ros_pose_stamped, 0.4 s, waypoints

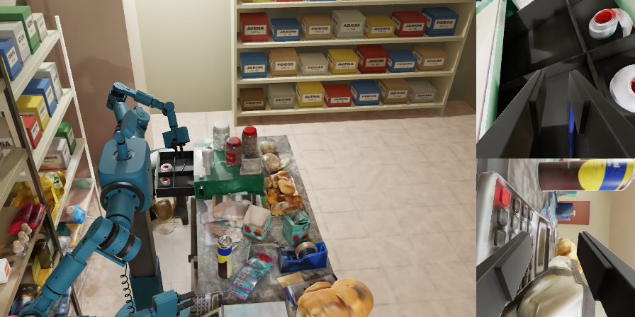R 256 -443 62, 90 42 -13, 11 6 99, 41. L 204 469 118, 16 -71 -68, -90 17 -39, 20. Camera 341 -1552 1530, 8 81 -58, 100 -9 0
right_pose: {position: {x: 0.2564, y: -0.4428, z: 0.0616}, orientation: {x: 0.402, y: 0.634, z: 0.557, w: 0.356}}
right_gripper: {position: 0.0410}
left_pose: {position: {x: 0.2041, y: 0.4694, z: 0.1176}, orientation: {x: 0.528, y: -0.750, z: 0.369, w: 0.151}}
left_gripper: {position: 0.0203}

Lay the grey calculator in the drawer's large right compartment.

right_pose: {position: {x: 0.2170, y: -0.4357, z: 0.0592}, orientation: {x: 0.383, y: 0.593, z: 0.594, w: 0.385}}
right_gripper: {position: 0.0429}
left_pose: {position: {x: 0.2041, y: 0.4695, z: 0.1175}, orientation: {x: 0.528, y: -0.750, z: 0.369, w: 0.151}}
left_gripper: {position: 0.0201}
